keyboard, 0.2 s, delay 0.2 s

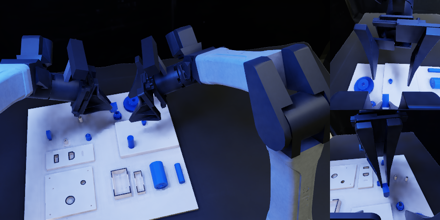R -78 626 507, -91 41 -9, -10 1 100, 74. L -142 613 501, 84 47 27, 29 2 -96, 9. Camera 725, 0 78 62, 100 0 0

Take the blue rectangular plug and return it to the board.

L> d3 r1 w4 e3 x9
